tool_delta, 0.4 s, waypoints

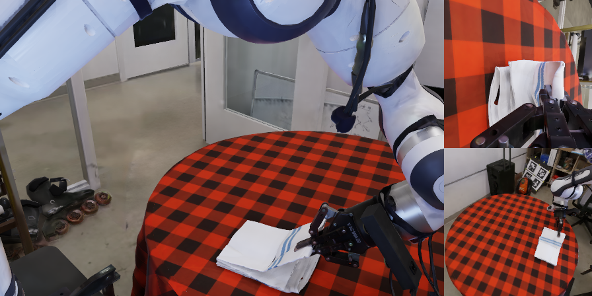R 145 494 562, -80 58 16, -52 -80 31, 4. Camera 581, 0 45 89, 100 0 0

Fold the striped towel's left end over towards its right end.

R501498498500500500552
